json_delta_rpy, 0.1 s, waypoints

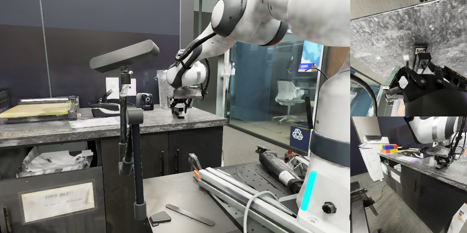R 883 3 26, 42 -4 -91, 10 99 0, 68. Camera -247 384 246, 93 -30 -20, -30 -95 0

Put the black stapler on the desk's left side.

{"arm": {"position": {"x": 2.6, "y": 1.6, "z": -5.5}, "rotation": {"roll": -0.1, "pitch": 0.4, "yaw": -0.2}, "grip": 0.77}}
